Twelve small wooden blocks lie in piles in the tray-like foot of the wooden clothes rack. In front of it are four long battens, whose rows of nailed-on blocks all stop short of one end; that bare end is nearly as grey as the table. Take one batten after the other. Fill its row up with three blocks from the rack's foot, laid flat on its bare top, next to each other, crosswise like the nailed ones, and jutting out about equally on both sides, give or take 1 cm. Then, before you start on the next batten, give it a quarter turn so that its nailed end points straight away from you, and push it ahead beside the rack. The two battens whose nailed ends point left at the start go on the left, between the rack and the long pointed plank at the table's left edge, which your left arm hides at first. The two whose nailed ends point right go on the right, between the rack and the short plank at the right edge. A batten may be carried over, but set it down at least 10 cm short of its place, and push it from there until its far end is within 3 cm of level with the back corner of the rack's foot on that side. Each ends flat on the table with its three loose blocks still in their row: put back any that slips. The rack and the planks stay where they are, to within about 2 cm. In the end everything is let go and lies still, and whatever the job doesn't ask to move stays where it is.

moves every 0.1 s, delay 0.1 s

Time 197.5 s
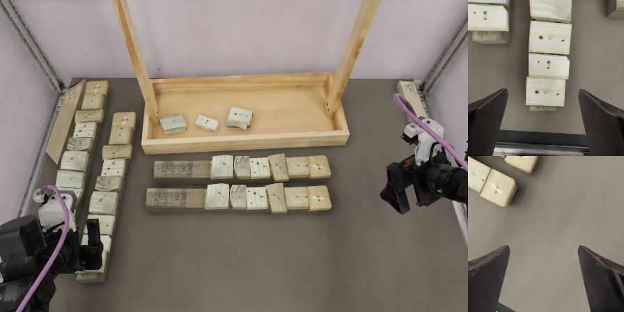C559 R584671336464572559586501551080 L416688309501574567600499500085

L504523483491503497500
L505522485492503497500
L506520487492503497500
L506518488493503498500
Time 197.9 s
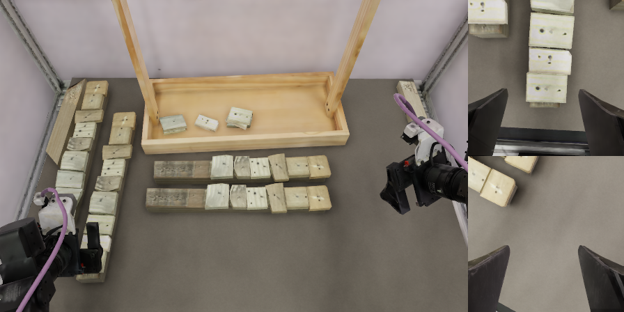C559 R584671336464572559586501551080 L415690307501575566600499500085

L506517488493503498500
L506517488493503498500
L505515489494502498500
L504510493496502498500
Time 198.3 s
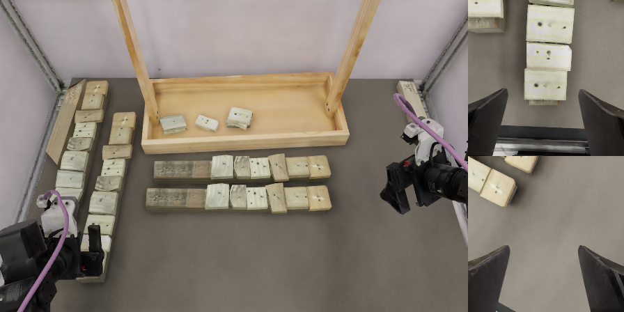C559 R584671336464572559586501551080 L416693305503578563600498498085

L502504497
hold
hold
hold
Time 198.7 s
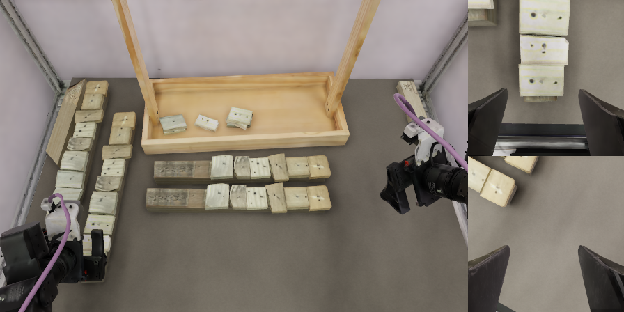C559 R584671336464572559586501551080 L417694304505579561600497496085

hold
L498504504
L498508507
L498514508
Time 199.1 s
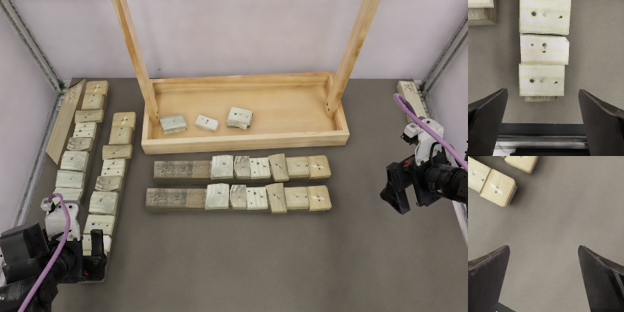C559 R584671336464572559586501551080 L417695304505580560600496497085

L497514509
L497510510504499502500
L497505511505499502500
L497504511505499502500
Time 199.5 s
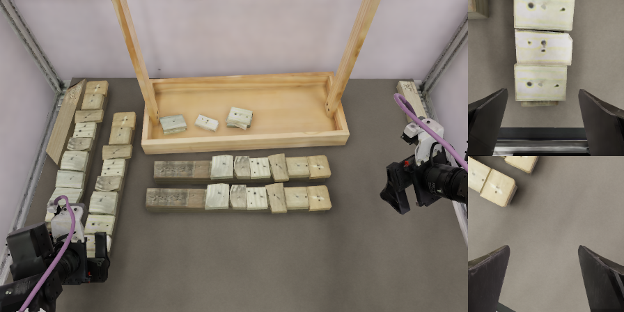C559 R584671336464572559586501551080 L417701304506581558600495497085

L496504509505499502500
L497504508504499502500
L497504507504499502500
L498504508504499502500
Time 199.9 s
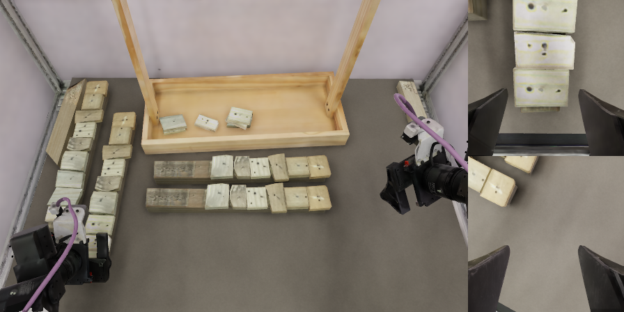C559 R584671336464572559586501551080 L417703305505581559600496497085

L497502507504499502500
L497500507503499502500
L497497507503499502500
L497497507503499501500
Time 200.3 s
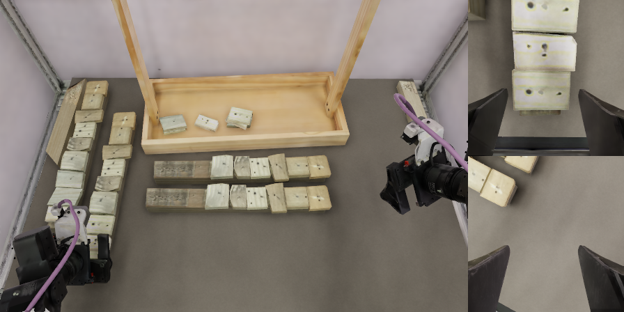C559 R584671336464572559586501551080 L417705305505580559600496497085

L497497506503499501500
L497497506503499502500
L498497506503499501500
L498498504
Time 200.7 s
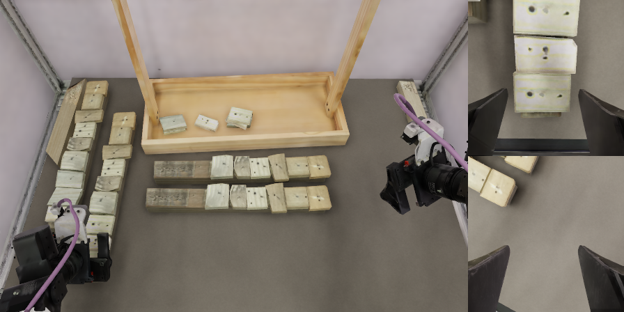C559 R584671336464572559586501551080 L416704306505580560600496497085

L499499502
hold
hold
hold
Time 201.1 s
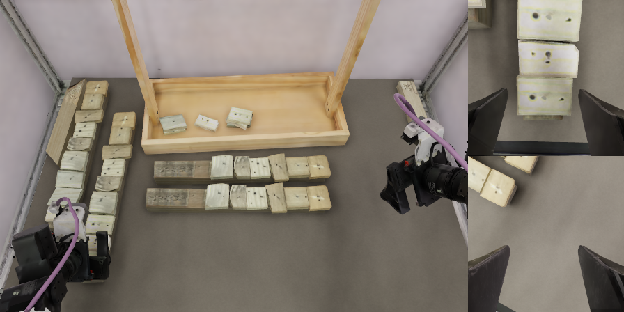C559 R584671336464572559586501551080 L416704307504579562600497498085

hold
hold
hold
L501500499500501500460
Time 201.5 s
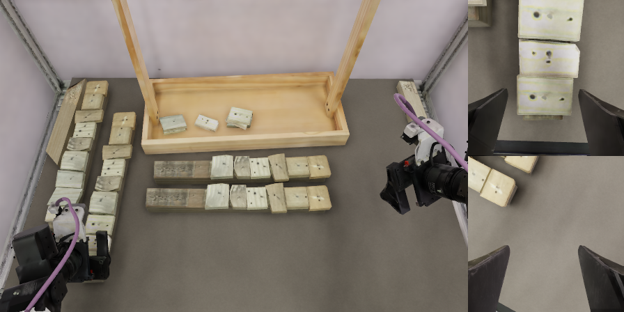C559 R584671336464572559586501551080 L416704307503579562600497498085

L500500499500501500460
L500500499500501500460
L500501499499501500460
L501500499499501500460
